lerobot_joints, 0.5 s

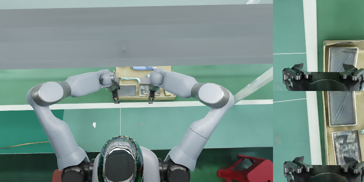R joints -119 -61 68 96 67 -34 -40, 466 -137 94, -2 10 -99, 100 -7 -2, 103. L joints 119 70 -65 -94 104 -27 -35, 474 73 85, 1 -18 -98, 100 0 1, 103. Camera 19 -48 1285, 38 0 -92, -1 -100 -1
{"right_j1.pos": -119.5, "right_j2.pos": -61.1, "right_j3.pos": 68.5, "right_j4.pos": 95.9, "right_j5.pos": 66.8, "right_j6.pos": -33.5, "right_j7.pos": -39.8, "right_grip.pos": 100, "left_j1.pos": 118.5, "left_j2.pos": 69.6, "left_j3.pos": -65.4, "left_j4.pos": -94.0, "left_j5.pos": 104.4, "left_j6.pos": -26.6, "left_j7.pos": -35.2, "left_grip.pos": 100}

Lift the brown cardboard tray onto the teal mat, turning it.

{"right_j1.pos": -118.8, "right_j2.pos": -69.8, "right_j3.pos": 65.5, "right_j4.pos": 93.7, "right_j5.pos": 67.8, "right_j6.pos": -33.7, "right_j7.pos": -38.7, "right_grip.pos": 100, "left_j1.pos": 118.5, "left_j2.pos": 69.6, "left_j3.pos": -65.4, "left_j4.pos": -94.0, "left_j5.pos": 104.4, "left_j6.pos": -26.6, "left_j7.pos": -35.2, "left_grip.pos": 100}
